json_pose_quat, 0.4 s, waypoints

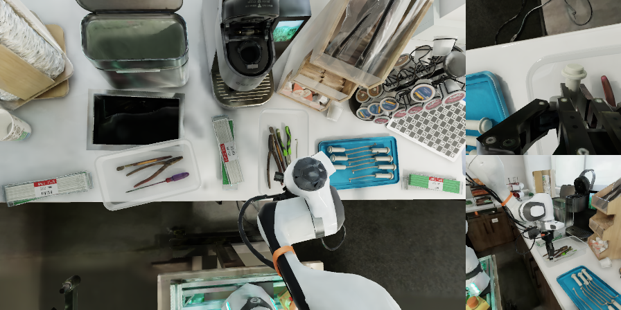R 411 -132 36, -8 -28 -96, 24 93 -29, 15. Camera 447 205 891, 6 -16 -98, -2 -99 16
{"arm": {"position": [0.411, -0.132, 0.036], "rotation": [0.020, -0.124, -0.981, 0.147], "gripper": 0.015}}

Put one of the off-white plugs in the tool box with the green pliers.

{"arm": {"position": [0.412, -0.136, 0.032], "rotation": [0.022, -0.131, -0.980, 0.149], "gripper": 0.000}}
